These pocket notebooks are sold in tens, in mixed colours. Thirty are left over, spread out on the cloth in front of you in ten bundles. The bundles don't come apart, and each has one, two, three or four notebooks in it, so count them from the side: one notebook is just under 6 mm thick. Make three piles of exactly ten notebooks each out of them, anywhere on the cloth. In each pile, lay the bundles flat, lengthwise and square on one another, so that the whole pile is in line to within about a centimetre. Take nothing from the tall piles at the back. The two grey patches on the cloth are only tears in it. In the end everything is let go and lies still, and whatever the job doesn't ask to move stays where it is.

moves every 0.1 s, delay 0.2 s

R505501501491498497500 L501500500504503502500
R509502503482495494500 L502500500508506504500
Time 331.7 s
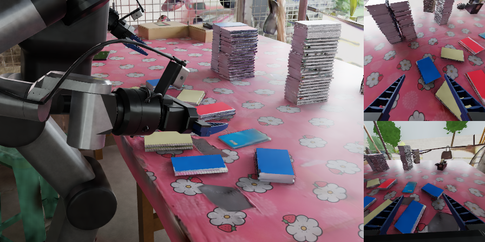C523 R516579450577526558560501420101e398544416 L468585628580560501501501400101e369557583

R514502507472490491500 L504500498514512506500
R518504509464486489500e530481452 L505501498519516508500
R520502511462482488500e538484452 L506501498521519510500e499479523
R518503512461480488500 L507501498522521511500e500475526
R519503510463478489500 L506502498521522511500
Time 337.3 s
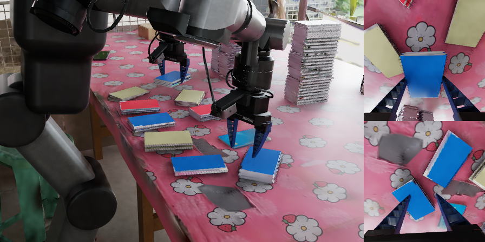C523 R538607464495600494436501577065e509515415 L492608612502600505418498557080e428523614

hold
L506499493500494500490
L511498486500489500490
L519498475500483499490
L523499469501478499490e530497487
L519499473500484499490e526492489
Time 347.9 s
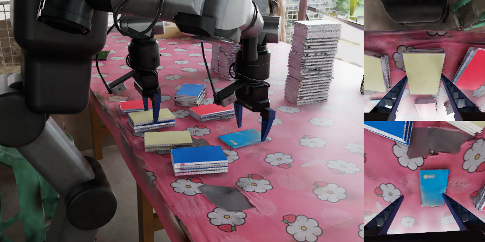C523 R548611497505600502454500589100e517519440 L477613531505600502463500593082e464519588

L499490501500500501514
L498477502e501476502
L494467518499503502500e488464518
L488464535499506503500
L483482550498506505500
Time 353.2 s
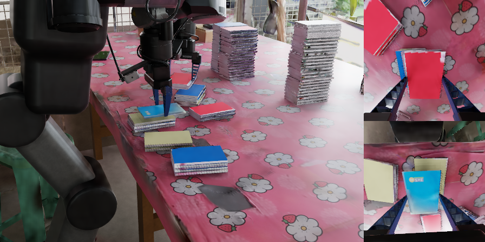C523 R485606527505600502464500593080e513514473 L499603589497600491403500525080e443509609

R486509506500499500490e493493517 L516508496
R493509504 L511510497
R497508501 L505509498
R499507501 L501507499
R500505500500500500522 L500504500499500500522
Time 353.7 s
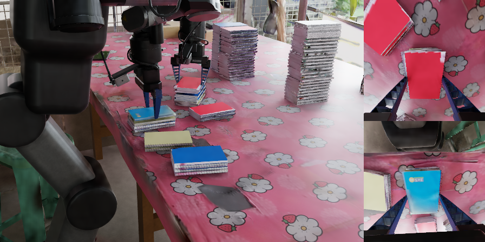C523 R478610531505600502463500593080e510514480 L508606587498600491403500525080e450513604

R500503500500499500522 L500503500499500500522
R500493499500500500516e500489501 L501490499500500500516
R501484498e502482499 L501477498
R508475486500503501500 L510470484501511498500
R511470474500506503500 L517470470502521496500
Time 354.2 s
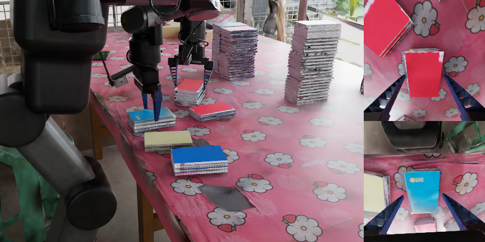C523 R477609530504600502463500593100e510513479 L508605587497600491403499526100e451513603

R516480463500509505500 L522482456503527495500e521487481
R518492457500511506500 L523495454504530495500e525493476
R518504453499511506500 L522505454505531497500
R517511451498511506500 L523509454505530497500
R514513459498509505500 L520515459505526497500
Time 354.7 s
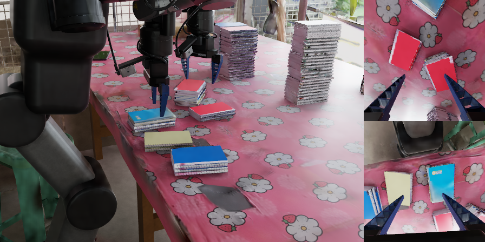C523 R484601513498600501476499597100e516505462 L517596569501600496423503564101e459508595

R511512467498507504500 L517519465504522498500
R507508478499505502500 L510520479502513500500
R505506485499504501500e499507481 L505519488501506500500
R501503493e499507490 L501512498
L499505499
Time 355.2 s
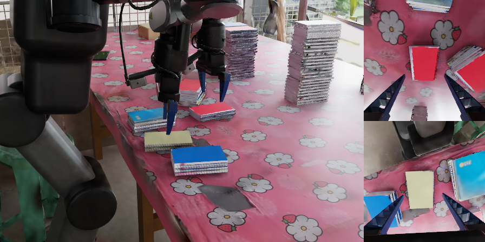C523 R490606497491600499489500599100e518506443 L526604552505600502452501588101e469512582

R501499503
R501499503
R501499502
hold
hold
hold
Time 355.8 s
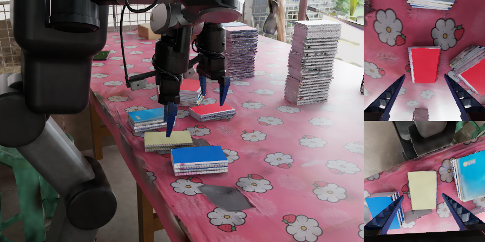C523 R490606495491600498490501600100e517508441 L526606552505600502453500588101e469514580

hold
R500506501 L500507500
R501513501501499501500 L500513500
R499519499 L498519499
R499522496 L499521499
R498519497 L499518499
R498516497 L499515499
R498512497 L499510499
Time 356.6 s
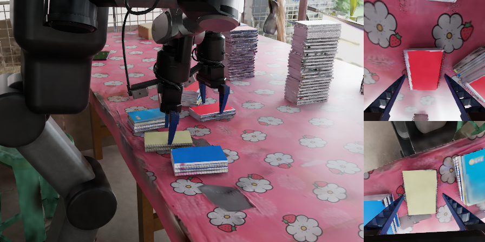C523 R491613497490600500489499599100e517512441 L526614552505600502453500588101e469518579

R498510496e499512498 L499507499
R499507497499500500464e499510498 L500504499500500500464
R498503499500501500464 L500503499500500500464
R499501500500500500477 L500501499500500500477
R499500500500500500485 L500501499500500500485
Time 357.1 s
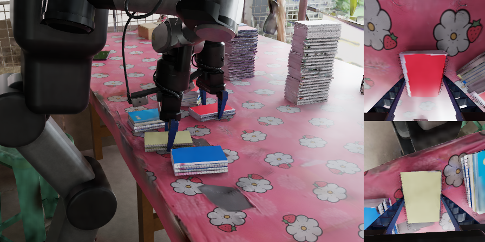C523 R491618496490600499489500599087e517517442 L526618552505600502453500588087e469521578

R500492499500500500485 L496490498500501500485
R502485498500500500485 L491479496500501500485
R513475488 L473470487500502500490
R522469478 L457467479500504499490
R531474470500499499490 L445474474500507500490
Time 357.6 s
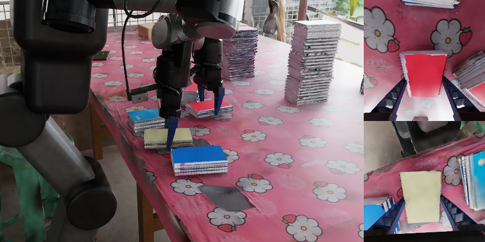C523 R491615495490599499490500599080e517515441 L523615552504600503454500589080e469518580

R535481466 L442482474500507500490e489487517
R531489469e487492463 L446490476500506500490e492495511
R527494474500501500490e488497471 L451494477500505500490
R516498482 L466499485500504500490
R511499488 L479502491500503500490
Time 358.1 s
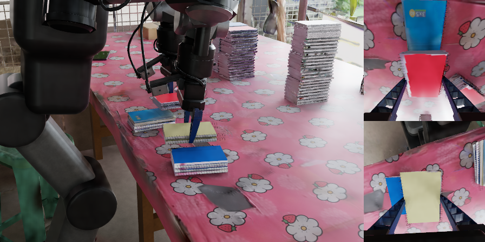C523 R505604479490600499486500599080e512505421 L494603539505600502461500592080e464509590

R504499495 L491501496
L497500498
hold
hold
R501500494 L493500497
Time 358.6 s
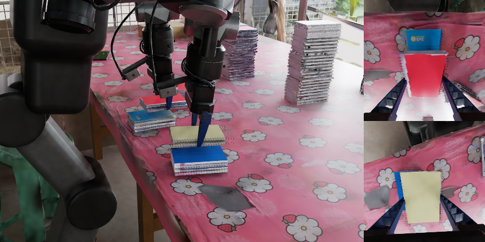C523 R509604475490599499487500599080e510504417 L487604535505600502464500593080e464509590

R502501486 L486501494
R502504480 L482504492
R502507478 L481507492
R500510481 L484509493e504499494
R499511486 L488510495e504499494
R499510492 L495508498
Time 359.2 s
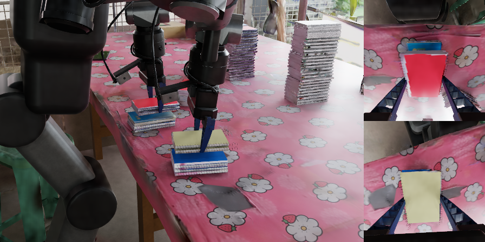C523 R511605468490600500487499599080e507503412 L480606532505600502463500593080e464511588

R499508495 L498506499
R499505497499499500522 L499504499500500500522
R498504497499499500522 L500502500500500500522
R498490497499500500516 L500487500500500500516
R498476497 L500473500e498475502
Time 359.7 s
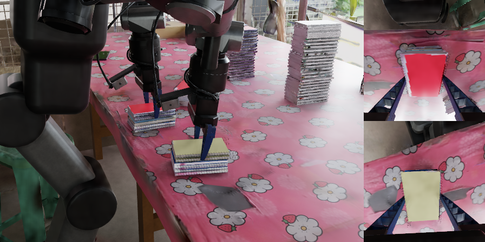C523 R511608466491600500487499599084e506504411 L478609532505600502464500593085e466511587

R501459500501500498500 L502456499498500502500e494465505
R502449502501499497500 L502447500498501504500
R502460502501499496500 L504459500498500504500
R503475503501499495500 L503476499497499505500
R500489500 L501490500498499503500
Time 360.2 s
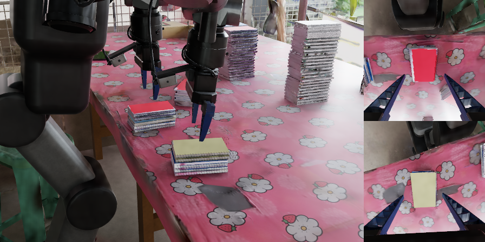C523 R510592465492600499487500599100e502497407 L477592532499600500465499593101e463499589

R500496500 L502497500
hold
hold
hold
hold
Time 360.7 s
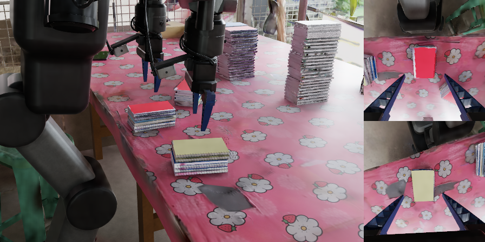C523 R510588465495600499486500599100e500494405 L477588531496600498464500593101e462497590

hold
hold
hold
hold
hold
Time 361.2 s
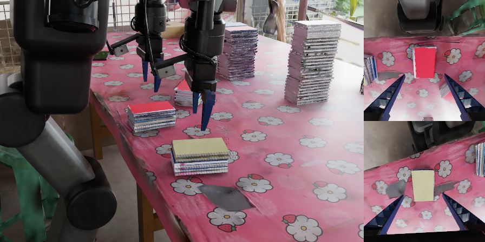C523 R510588465495600499486500599100e500494405 L477588531496600498464500593101e462497590

hold
hold
hold
hold
hold
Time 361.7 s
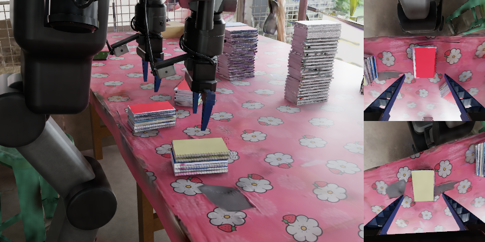C523 R510588465495600499486500599100e500494405 L477588531496600498464500593101e462497590

done
